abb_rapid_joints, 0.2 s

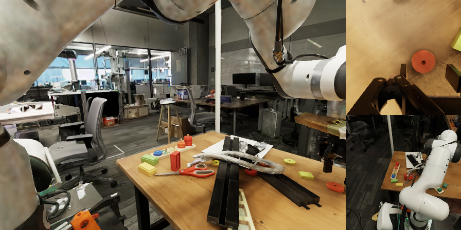R joints -19 51 0 -76 0 128 17, 701 -248 40, -1 0 -100, 59 81 0, 55. Camera 76 -304 319, 60 77 -21, 78 -62 -3
MoveAbsJ [-19.0,50.9,-0.4,-76.3,-0.3,128.0,16.6], vmax, fine, tool0;
g_MoveTo 55.2;

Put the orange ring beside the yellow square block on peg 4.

MoveAbsJ [-18.8,52.6,-0.6,-74.9,-0.5,128.3,17.0], vmax, fine, tool0;
g_MoveTo 56.0;
